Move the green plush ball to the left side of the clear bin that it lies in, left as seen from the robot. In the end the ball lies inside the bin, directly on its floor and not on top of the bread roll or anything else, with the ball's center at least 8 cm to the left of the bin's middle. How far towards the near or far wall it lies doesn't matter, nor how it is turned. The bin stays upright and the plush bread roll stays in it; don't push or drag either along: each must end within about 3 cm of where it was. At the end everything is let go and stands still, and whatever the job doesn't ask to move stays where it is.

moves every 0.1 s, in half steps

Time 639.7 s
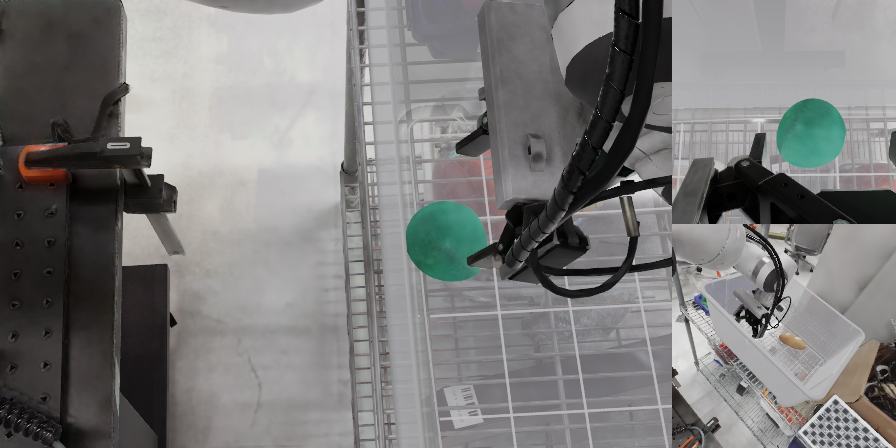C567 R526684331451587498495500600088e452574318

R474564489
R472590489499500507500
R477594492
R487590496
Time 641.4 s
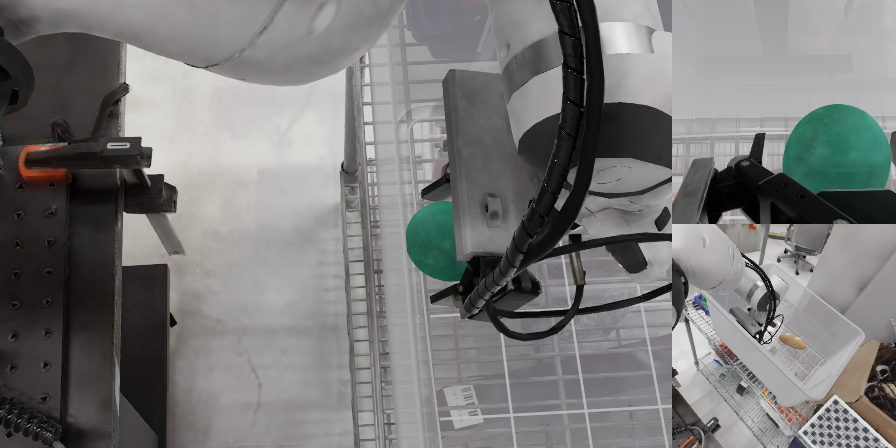C567 R521702330448585498496500600088e454582318

hold
hold
hold
hold
hold
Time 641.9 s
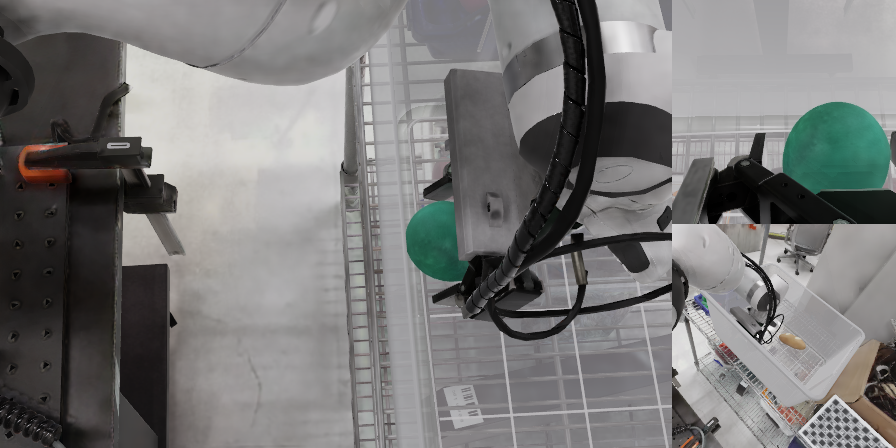C567 R521702330448585498496500600088e454582318

R497498500500498500460
R497498500500498500460
R497498500500500500460
R497498500500500500460
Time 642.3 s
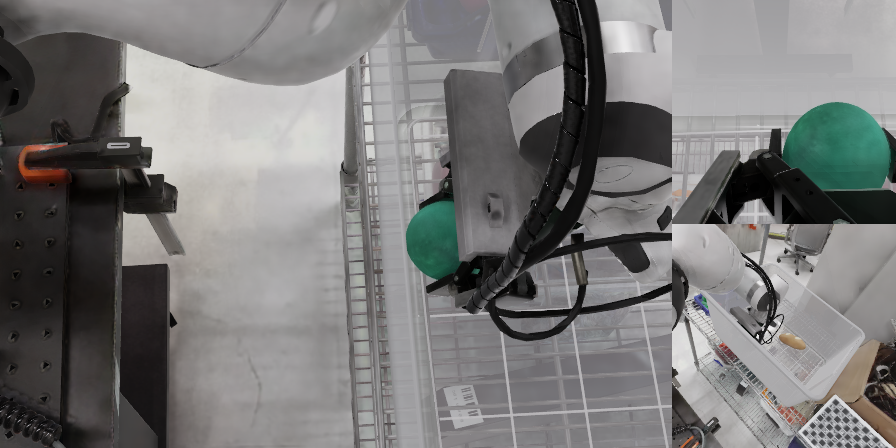C567 R521702330448585498495500600063e454582318

R497496500500500500460
R497496500500500500460
R497496500500500500460
R497496500500500500460
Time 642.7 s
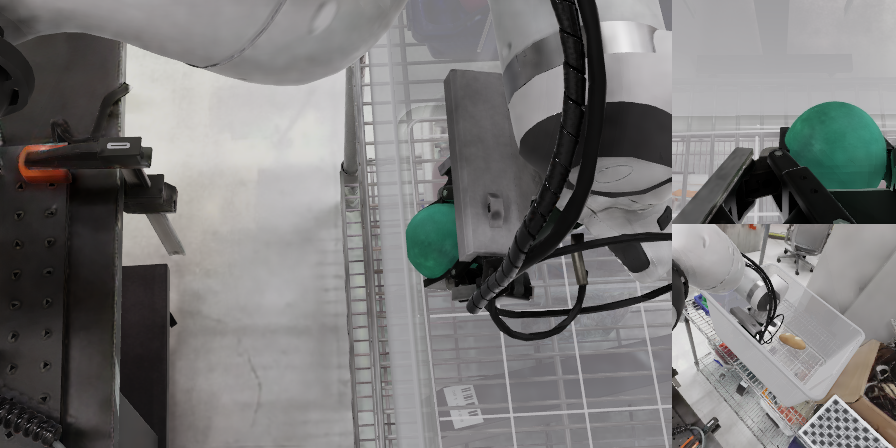C567 R521702330448585498495500600055e454582318

R499482501500500500460
R499470501
R509450514500500497490
R516436524499500496490
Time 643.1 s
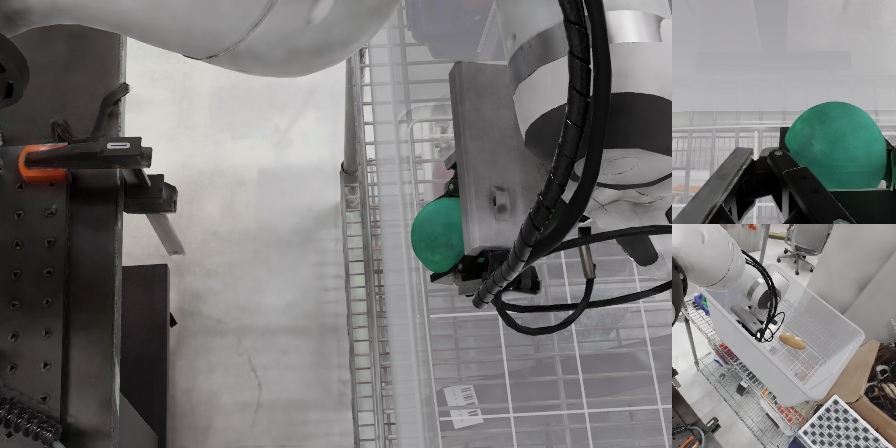C567 R523699331450586498495499600055e454581319

R523460537499500496490
R527490544499502496490
R520520537
R516542527496502499490
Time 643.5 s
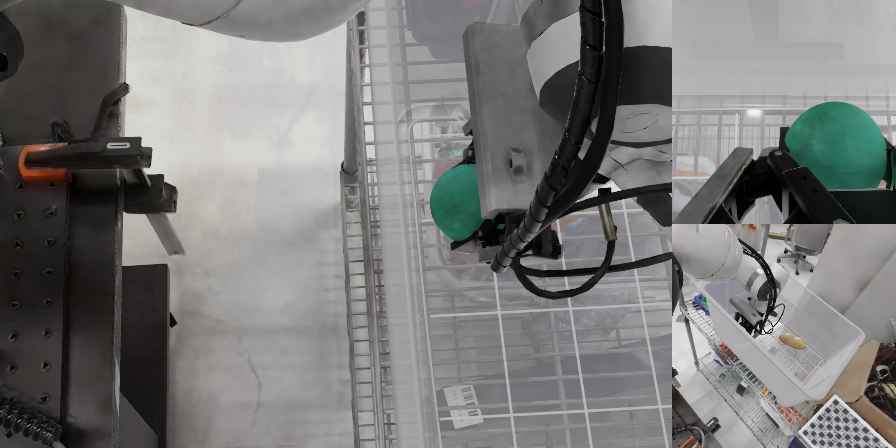C567 R526695336452588499494498600055e453580320

R510546515
R510542510
R511530506
R514518505496504499490
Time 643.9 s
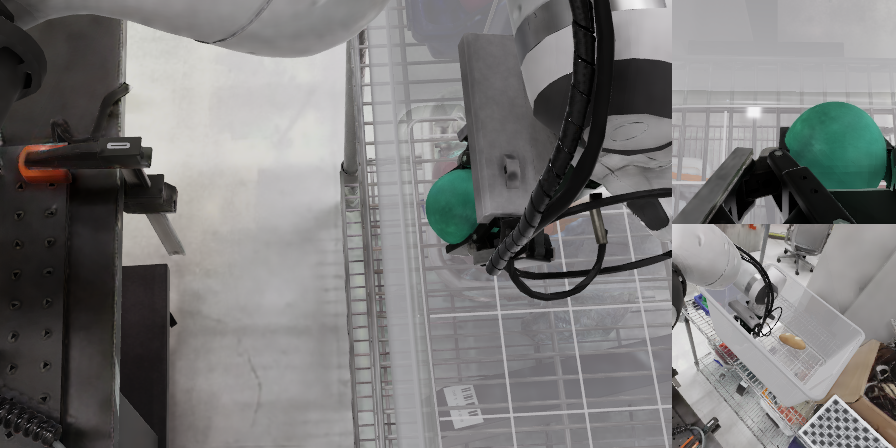C567 R526700337452588499494498600055e454584321

R514510505496504499490
R511506506496504499490
R509506506
R507506504
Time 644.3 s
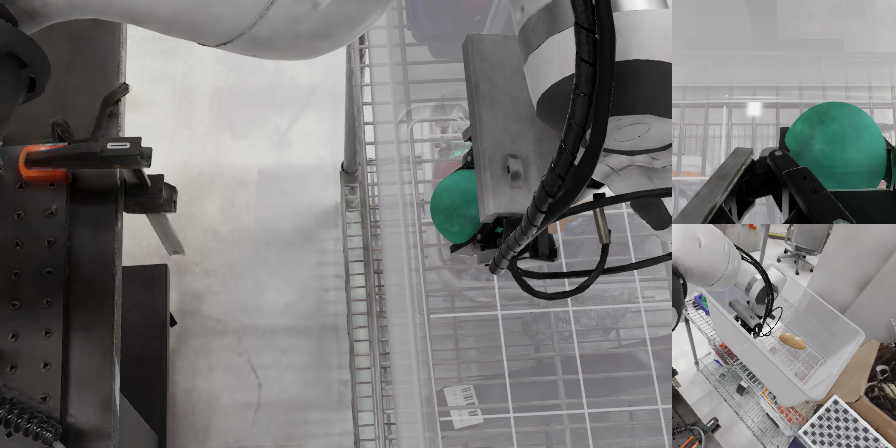C567 R527700337453588499495499600055e454585321

R506506506
R503506503
hold
hold
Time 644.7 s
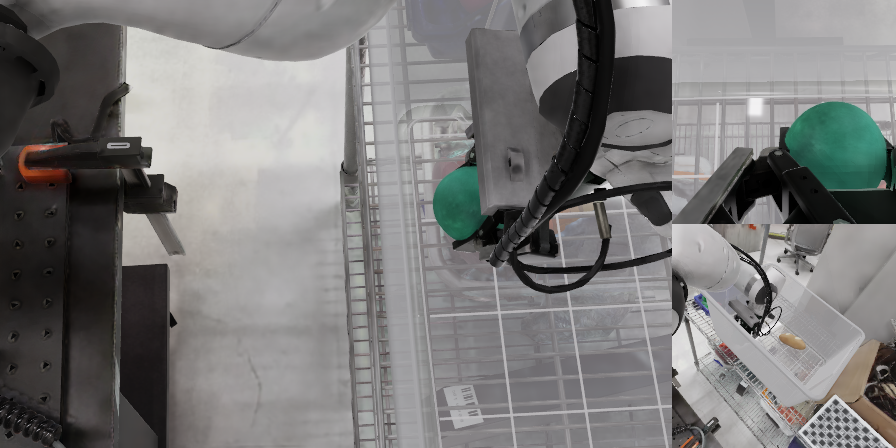C567 R528702338452588498496500600055e454587321

R500498494
R499498496
R499498496
hold
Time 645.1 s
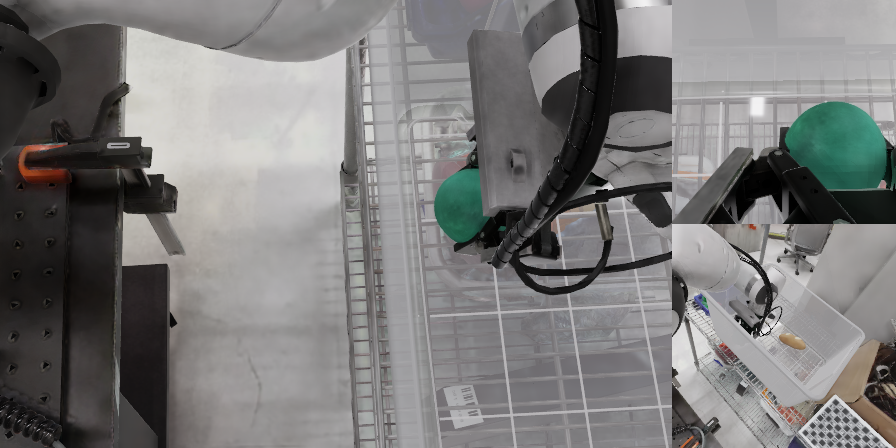C567 R528701337452588498496500600055e454588321

hold
R497498500500500500533
R499498501500500500533
R499496501500500500533
